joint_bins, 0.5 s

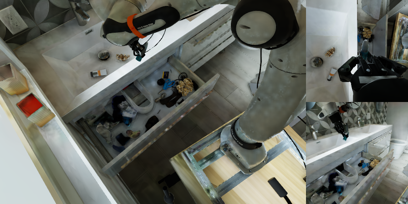R joints 8 19 22 -106 -21 107 -64, 519 206 86, -10 -35 -93, -96 -21 18, 27. Camera -33 451 789, 39 -22 -89, -49 -87 0

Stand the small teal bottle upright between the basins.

132 135 116 133 93 128 134 2
